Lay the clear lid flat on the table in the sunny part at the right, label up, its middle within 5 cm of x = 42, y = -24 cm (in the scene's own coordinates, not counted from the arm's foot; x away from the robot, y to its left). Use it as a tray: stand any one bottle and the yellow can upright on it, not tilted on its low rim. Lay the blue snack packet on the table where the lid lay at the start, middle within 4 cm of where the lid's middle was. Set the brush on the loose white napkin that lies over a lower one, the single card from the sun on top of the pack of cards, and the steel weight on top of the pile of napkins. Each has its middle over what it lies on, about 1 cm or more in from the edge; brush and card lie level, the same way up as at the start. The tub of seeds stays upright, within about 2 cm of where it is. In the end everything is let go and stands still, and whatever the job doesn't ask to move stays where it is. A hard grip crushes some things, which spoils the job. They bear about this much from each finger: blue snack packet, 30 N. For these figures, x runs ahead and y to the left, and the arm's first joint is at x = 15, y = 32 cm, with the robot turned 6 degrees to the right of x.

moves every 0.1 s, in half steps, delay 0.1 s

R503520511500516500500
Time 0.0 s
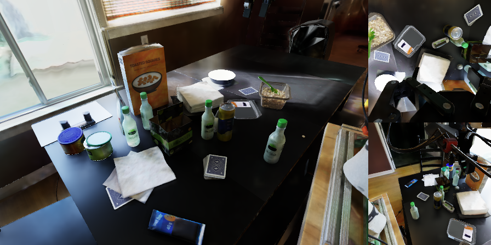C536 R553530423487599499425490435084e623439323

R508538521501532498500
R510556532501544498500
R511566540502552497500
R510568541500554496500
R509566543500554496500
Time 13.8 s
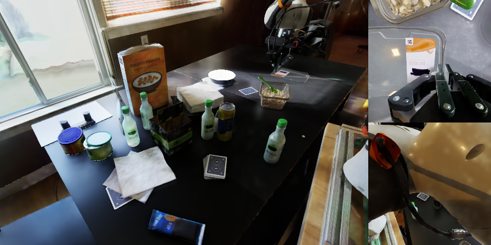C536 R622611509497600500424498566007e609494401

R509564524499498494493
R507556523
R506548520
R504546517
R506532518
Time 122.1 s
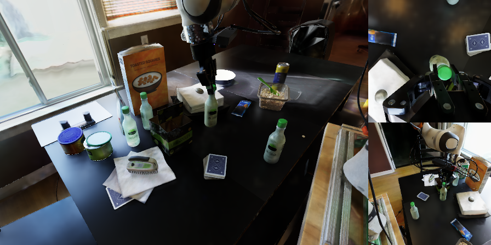C536 R524580407524596490462500408024e584448349

R587464549500492500490
R589468546500490500490
R588468543500490500490
R588468543502490501490
R586468544502490501490
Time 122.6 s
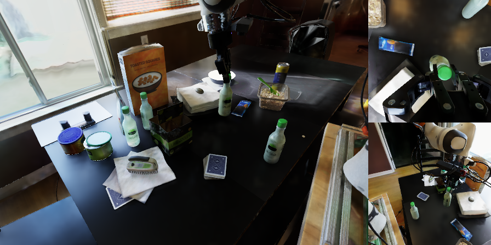C536 R539576417525596490464499407024e590446349

R586468544502490501490
R586470544502490501490
R585472546502490501490
R585472546502490501490
R585474546502490501490
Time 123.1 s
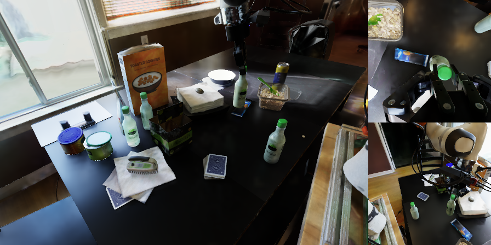C536 R556573426526596490467499406024e596444349

R584474547503490502490
R582476546503490502490
R582476546503490502490
R581476548502490504490
R580478550502490504490
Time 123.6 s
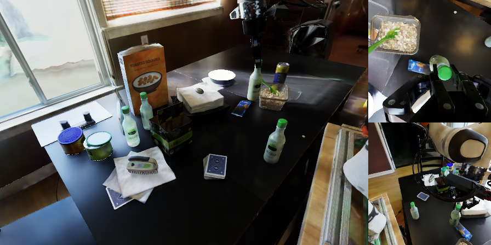C536 R572570435526596490470499405024e600444349

R580478552503490502490
R580478557505490503490
R577476562505490503490
R576476564505490503490
R576476566506490501490
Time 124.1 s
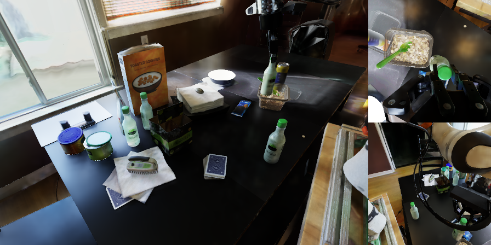C536 R588568442526596490472497404024e603443351

R575480568506488501490
R577482569506488501490
R578486572504490500490
R578488575506490499490
R579490577506490499490
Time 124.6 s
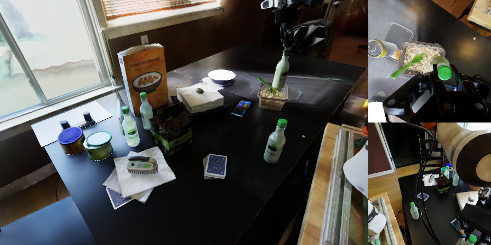C536 R604565450525596491475498403024e606444353

R579490577504490498490
R581490579504490498490
R580492580503490499490
R578494579504490500490
R577496581504490500490
